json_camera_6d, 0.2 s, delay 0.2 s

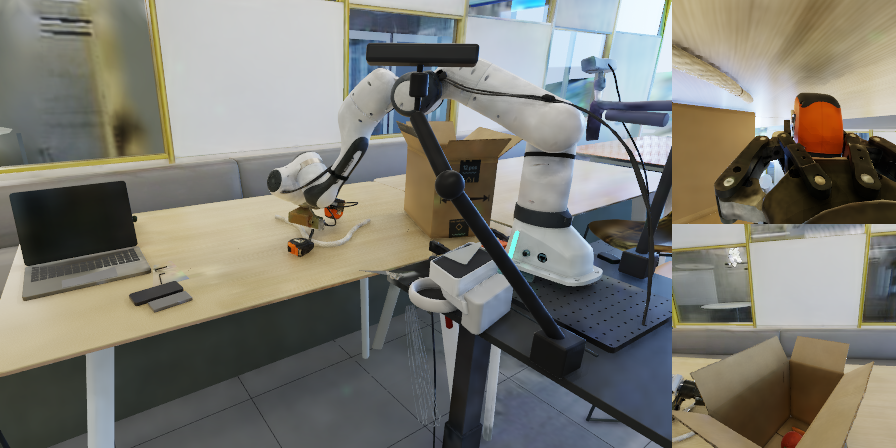R 0 -62 1515, 54 20 82, -80 -19 57, 47. Camera 496, 0 -95 -33
{"arm": {"position": [0.000, -0.062, 1.515], "rotation": [-0.271, 0.961, -0.059, -0.797, -0.189, 0.574], "gripper": 0.047}}

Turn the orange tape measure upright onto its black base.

{"arm": {"position": [-0.005, -0.081, 1.508], "rotation": [-0.253, 0.967, -0.041, -0.811, -0.189, 0.553], "gripper": 0.006}}
